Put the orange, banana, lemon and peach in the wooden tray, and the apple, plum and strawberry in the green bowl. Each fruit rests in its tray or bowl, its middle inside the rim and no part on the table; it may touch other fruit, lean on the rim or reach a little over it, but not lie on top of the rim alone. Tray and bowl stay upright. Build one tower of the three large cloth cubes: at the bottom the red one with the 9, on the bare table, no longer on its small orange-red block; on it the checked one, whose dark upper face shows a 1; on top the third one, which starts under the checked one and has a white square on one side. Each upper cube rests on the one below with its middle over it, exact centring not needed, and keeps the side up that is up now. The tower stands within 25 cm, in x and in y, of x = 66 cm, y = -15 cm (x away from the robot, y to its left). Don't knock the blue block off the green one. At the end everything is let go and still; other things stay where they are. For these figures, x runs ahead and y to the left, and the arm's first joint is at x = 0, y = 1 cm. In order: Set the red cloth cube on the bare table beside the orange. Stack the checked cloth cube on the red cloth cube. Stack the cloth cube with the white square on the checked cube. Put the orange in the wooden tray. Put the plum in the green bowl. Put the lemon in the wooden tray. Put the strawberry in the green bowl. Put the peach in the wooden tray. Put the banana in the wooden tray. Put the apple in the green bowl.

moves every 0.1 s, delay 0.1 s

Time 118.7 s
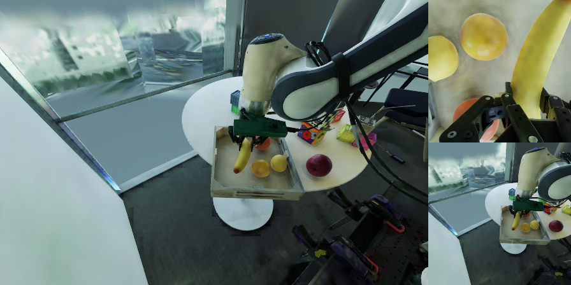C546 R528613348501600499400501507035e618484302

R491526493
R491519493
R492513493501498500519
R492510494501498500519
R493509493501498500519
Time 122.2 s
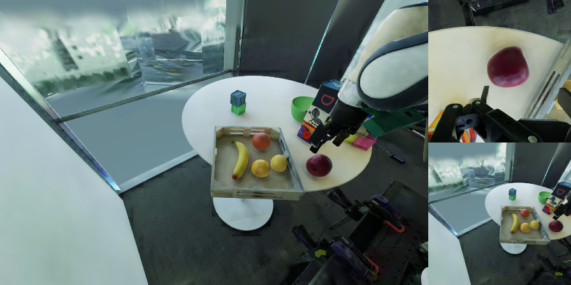C546 R587597334500600497407499464088e615461245

R517501494503498499500
R514501495503498499500
R511500495503499499500
R509500496
R508501496
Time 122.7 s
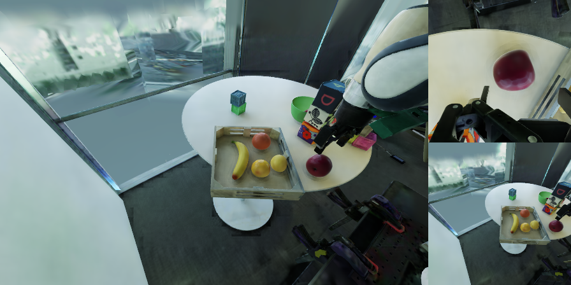C546 R590596334500600498407500463088e614461243

R508501496
R508501496
R507501497
R505500498
R503500499
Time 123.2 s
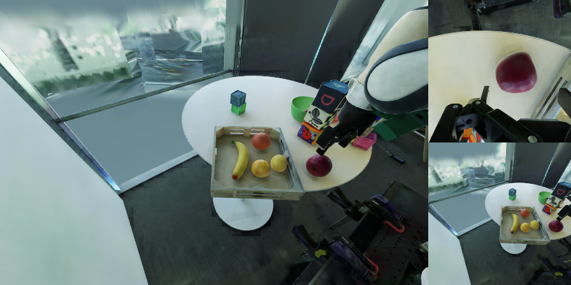C546 R592597333501600500407500463088e614461241

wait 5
R498501500
R498501500
R498501500
R498501500
R497514502
R495527504
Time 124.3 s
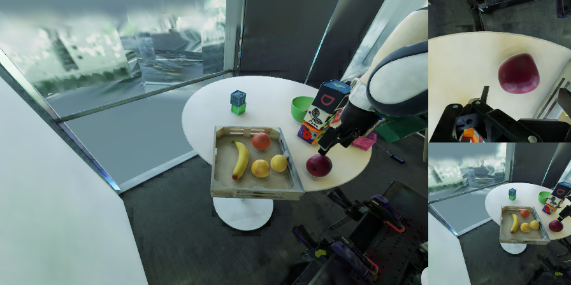C546 R592597333501600501407501463088e614461243

R496536504
R497540503
R496542502
R494542502498501503500
R491538501498501504500
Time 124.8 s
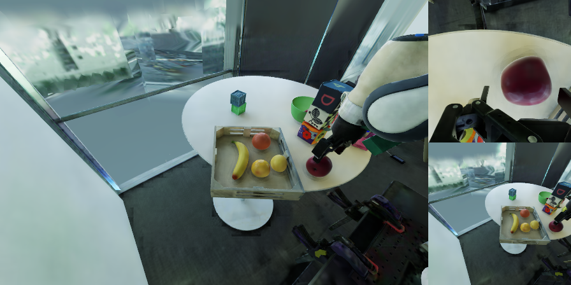C546 R594610334505600502408505461088e622461258

R488534500498502505500
R489525501498502505500
R490517503499502503500
R492508505
R494503506
